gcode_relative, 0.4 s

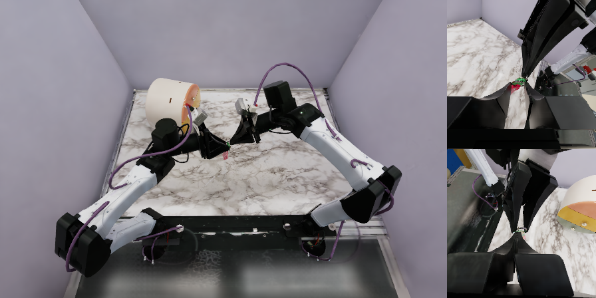R 230 8 302, -20 93 -31, 98 21 1, 2. L 231 38 280, 32 -94 -9, -84 -32 45, 30. Camera -113 44 852, 49 -1 -87, -1 -100 0

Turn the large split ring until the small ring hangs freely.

T1 G91 G1 X0.2 Y-0.8 Z0.9 A0.0 B0.0 C0.0 S0.0
T2 G91 G1 X-1.2 Y0.5 Z2.2 A7.6 B-1.3 C-3.8 S14.9
